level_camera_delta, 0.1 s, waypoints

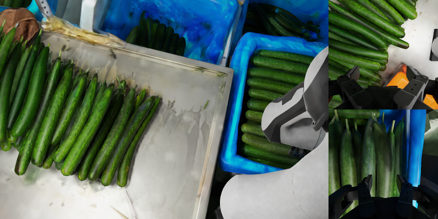R 364 1106 302, 0 99 -16, -25 -15 -96, 46. L -390 808 284, -1 100 -1, 22 -1 -98, 85. Camera 1440, 0 94 34, 100 0 0

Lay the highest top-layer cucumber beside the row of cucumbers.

R497523493500501500501
